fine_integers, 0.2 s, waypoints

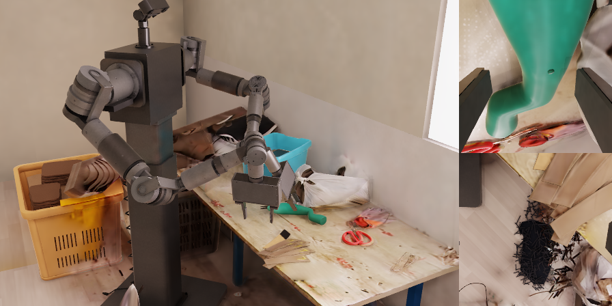R 524 -243 160, -1 26 -97, 100 4 0, 80. L 571 109 57, 43 25 -87, -2 96 27, 46. Camera 947 -1675 927, -32 88 -34, 94 34 0
52371,-24343,16023,-20417,-21148,-2622,8000,57087,10950,5728,597,26724,3737,4609

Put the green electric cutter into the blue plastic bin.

52378,-24356,16021,-20424,-21150,-2609,8000,57203,11166,5533,695,26676,3815,4469
